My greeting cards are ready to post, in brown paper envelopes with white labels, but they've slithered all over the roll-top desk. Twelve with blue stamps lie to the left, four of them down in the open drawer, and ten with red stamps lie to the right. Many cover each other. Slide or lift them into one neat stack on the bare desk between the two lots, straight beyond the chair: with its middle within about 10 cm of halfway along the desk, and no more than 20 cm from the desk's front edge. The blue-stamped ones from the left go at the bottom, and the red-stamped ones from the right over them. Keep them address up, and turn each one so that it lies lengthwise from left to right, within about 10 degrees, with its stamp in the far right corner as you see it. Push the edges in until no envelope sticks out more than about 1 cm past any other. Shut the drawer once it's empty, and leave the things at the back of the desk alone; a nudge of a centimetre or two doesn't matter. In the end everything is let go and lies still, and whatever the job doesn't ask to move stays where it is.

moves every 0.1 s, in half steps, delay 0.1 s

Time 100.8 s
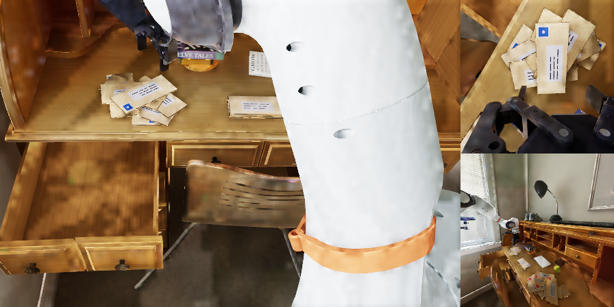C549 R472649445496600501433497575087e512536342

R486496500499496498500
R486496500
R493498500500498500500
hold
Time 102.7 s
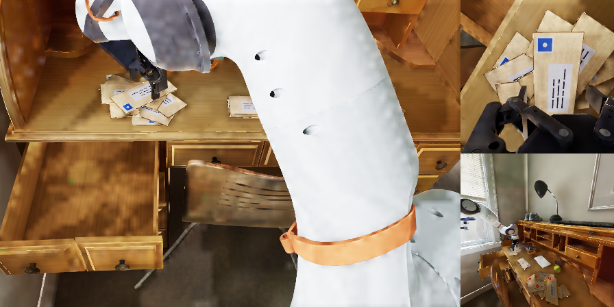C549 R467670443496600501432497573087e507547346

R495518503
R497514502
R499506503501500502495
R499502503501500502495
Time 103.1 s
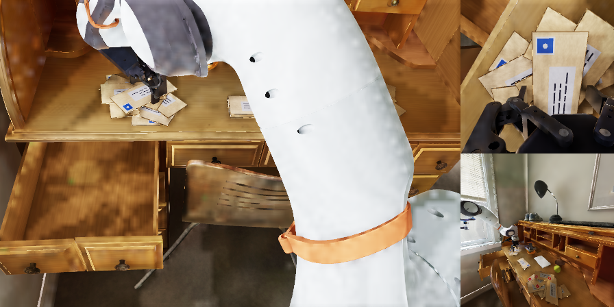C549 R466673444496600501432497573087e507549347

R498502501500498500460
R497502499500498500460
R500500500500500500461
R501500502500500500471
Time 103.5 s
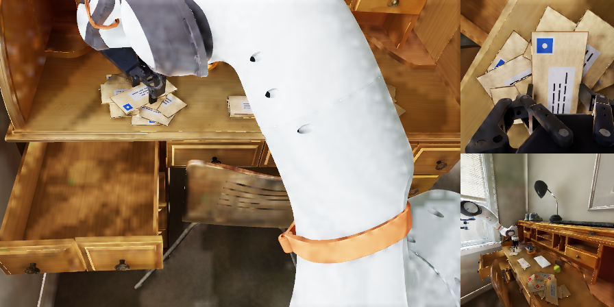C549 R466674444496600501431496572069e507549347

R503486501500500500471
R502474499500500500471
R508450497499500498490
R517436496497500495490
